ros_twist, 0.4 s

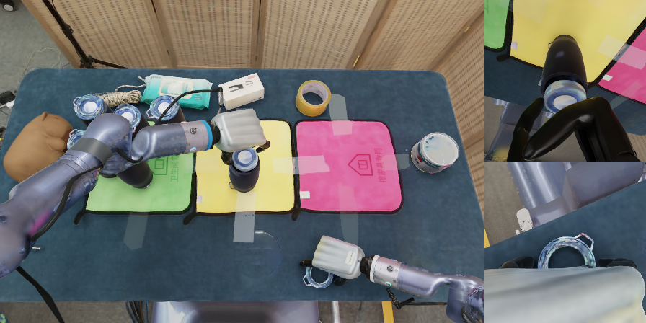R 247 -221 12, -44 17 -88, 39 92 -2, 79, tips -11 84 132, -20 148 143, -27 81 91, -40 84 74, -56 80 64. L 494 -17 202, -34 -16 -93, 43 -90 0, 58, tips 19 87 127, 35 134 144, 34 79 85, 49 83 74, 61 81 59. Camera 229 -18 865, 35 1 -94, 3 -100 0

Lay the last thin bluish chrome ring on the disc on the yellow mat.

right_twist: {linear: {x: 0.001, y: -0.001, z: -0.004}, angular: {x: 0.00, y: 0.00, z: 0.02}}
right_gripper: {position: 0.068}
right_thumb: {thumb_x: 0.001, thumb_y: 0.004, thumb_z: -0.003}
right_index: {index_x: -0.001, index_y: -0.007, index_z: 0.001}
right_middle: {middle_x: 0.000, middle_y: 0.000, middle_z: 0.000}
right_ring: {ring_x: 0.000, ring_y: 0.000, ring_z: 0.000}
right_little: {little_x: 0.000, little_y: 0.000, little_z: 0.000}
left_twist: {linear: {x: -0.001, y: 0.001, z: -0.022}, angular: {x: 0.00, y: 0.00, z: 0.00}}
left_gripper: {position: 0.040}
left_thumb: {thumb_x: 0.000, thumb_y: 0.000, thumb_z: 0.000}
left_index: {index_x: 0.000, index_y: 0.000, index_z: 0.000}
left_middle: {middle_x: 0.000, middle_y: 0.000, middle_z: 0.000}
left_ring: {ring_x: 0.000, ring_y: 0.000, ring_z: 0.000}
left_little: {little_x: 0.000, little_y: 0.000, little_z: 0.000}
